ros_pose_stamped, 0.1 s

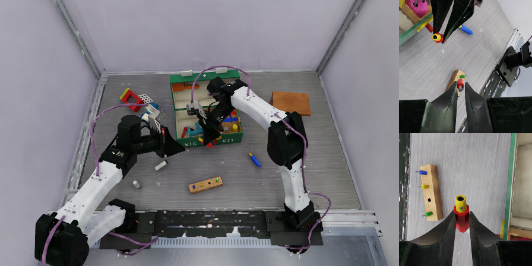R 282 14 134, -38 66 -65, 91 13 -40, 16. L 219 99 201, 38 -85 -36, -59 -52 62, 8. Camera -159 17 955, 50 2 -87, 0 -100 -2
right_pose: {position: {x: 0.2824, y: 0.0137, z: 0.1336}, orientation: {x: -0.650, y: -0.634, z: -0.101, w: 0.406}}
right_gripper: {position: 0.0163}
left_pose: {position: {x: 0.2190, y: 0.0989, z: 0.2005}, orientation: {x: 0.806, y: -0.174, z: 0.335, w: 0.456}}
left_gripper: {position: 0.0082}

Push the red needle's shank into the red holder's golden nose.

right_pose: {position: {x: 0.2823, y: 0.0138, z: 0.1337}, orientation: {x: -0.650, y: -0.634, z: -0.101, w: 0.406}}
right_gripper: {position: 0.0000}
left_pose: {position: {x: 0.2580, y: 0.0900, z: 0.1892}, orientation: {x: 0.783, y: -0.169, z: 0.342, w: 0.492}}
left_gripper: {position: 0.0000}
